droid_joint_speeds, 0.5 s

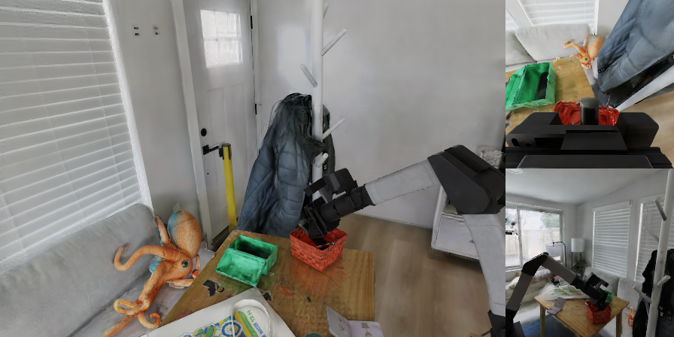R joints -26 115 78 -4 -11 -9, 479 -203 70, 76 -15 -64, -20 -98 -1, 34. Camera 215 578 623, 49 -79 -36, -86 -50 -6

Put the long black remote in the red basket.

[-0.01, 0.00, -0.01, 0.00, -0.01, -0.01, 0.40]
